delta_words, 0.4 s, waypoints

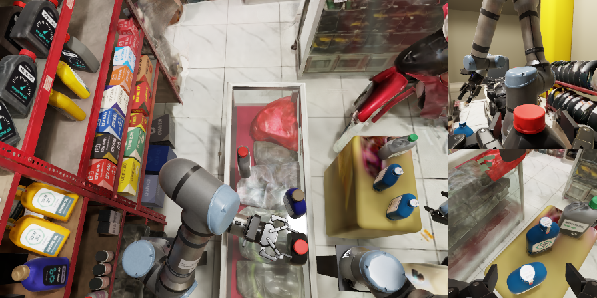R 684 1192 205, -39 77 51, 80 1 60, 88. L 133 1041 39, 94 1 -34, -34 0 -94, 79. Camera 1246, -9 93 35, 100 10 0

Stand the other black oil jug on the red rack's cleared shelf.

R right 0 close 1 L right 22 down 5 near 8 tipaway 0 close 1
